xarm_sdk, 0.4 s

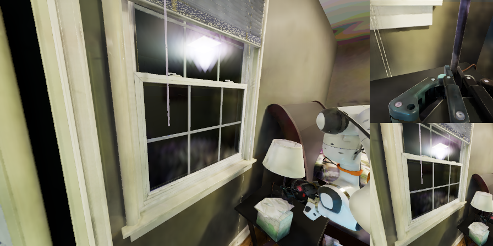R 296 -506 100, 83 -51 -23, -52 -85 0, 11. Camera 217 514 706, 70 -69 -20, -70 -71 0
arm.set_servo_cartesian([295.7, -505.8, 100.1, 179.3, -77.0, -30.8])
arm.set_gripper_position(108)

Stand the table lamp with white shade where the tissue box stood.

arm.set_servo_cartesian([330.2, -486.0, 118.6, 180.7, -77.9, -20.7])
arm.set_gripper_position(0)
